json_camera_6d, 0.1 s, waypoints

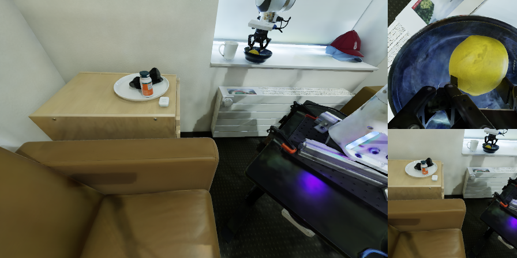R 404 -507 929, -5 69 72, -77 -49 41, 53. Camera 353, 5 -69 -72
{"arm": {"position": [0.404, -0.507, 0.929], "rotation": [-0.636, 0.538, -0.554, -0.770, -0.486, 0.413], "gripper": 0.053}}

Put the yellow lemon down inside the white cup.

{"arm": {"position": [0.404, -0.511, 0.922], "rotation": [-0.642, 0.530, -0.554, -0.765, -0.489, 0.419], "gripper": 0.013}}
